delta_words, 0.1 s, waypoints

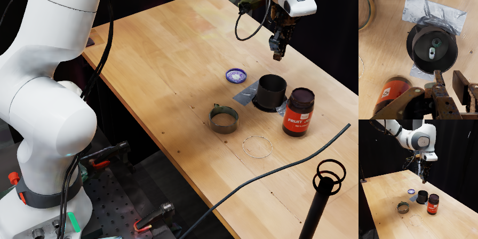R 276 806 1059, 0 100 0, 52 0 85, 19. Camera 973, 0 71 71, 100 -1 0

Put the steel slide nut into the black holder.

R left 2 up 1 near 2 tipaway 0 open 1
